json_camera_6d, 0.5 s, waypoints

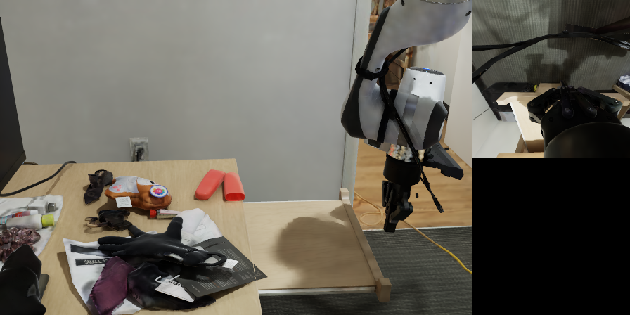R 329 147 1255, -8 91 41, 6 42 -91, 0. Camera 605, 0 -91 -42
{"arm": {"position": [0.329, 0.147, 1.255], "rotation": [0.994, 0.050, 0.094, 0.064, 0.416, -0.907], "gripper": 0.000}}

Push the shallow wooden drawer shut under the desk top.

{"arm": {"position": [0.294, 0.177, 1.257], "rotation": [0.990, 0.091, 0.110, 0.063, 0.413, -0.908], "gripper": 0.000}}
